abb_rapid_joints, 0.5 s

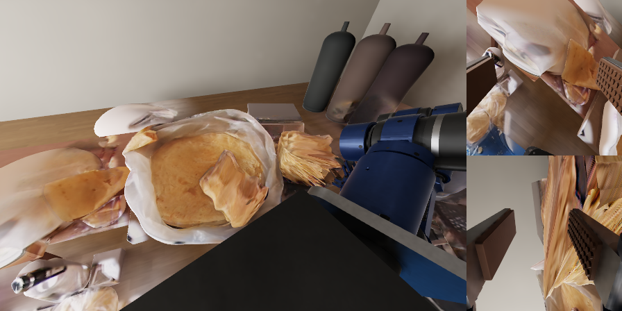R joints -124 30 -144 -87 131 -130, 140 -590 192, 79 -56 -24, -15 20 -97, 43. L joints -93 -64 -143 101 -130 143, 322 531 398, 77 1 -64, 33 -86 39, 75. Torso joints 60. Base. Head -32 44. Camera 9 -31 645, 60 -39 -70, -54 -84 1
T_ROB_R: MoveAbsJ [-123.9,29.9,-143.9,-87.2,130.5,-130.4], vmax, fine, tool0;
T_ROB_R: g_MoveTo 43.1;
T_ROB_L: MoveAbsJ [-93.4,-64.4,-142.5,101.2,-129.7,142.7], vmax, fine, tool0;
T_ROB_L: g_MoveTo 75.4;
Set_torso [59.8];
Set_base [0.0,0.0,0.0];
Set_head [-32.1,43.7];

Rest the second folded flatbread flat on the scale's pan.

T_ROB_R: MoveAbsJ [-118.2,41.5,-142.5,-88.1,131.1,-137.3], vmax, fine, tool0;
T_ROB_R: g_MoveTo 44.6;
